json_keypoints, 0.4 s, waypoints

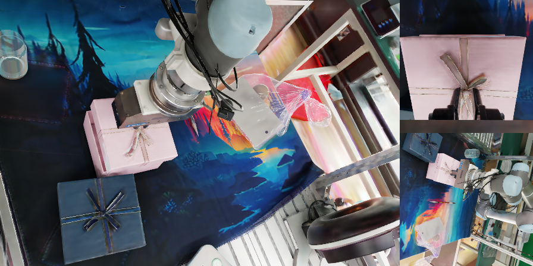R 567 -129 141, -7 -6 -100, 6 100 -7, 14. Camera 798 -377 761, -24 50 -83, 38 84 39
{"arm": {"points": [576.0, -121.5, 260.7, 566.3, -145.9, 142.5, 568.4, -112.4, 140.2]}}

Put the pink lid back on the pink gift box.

{"arm": {"points": [576.2, -122.0, 243.6, 566.7, -139.6, 124.8, 568.0, -119.7, 123.5]}}
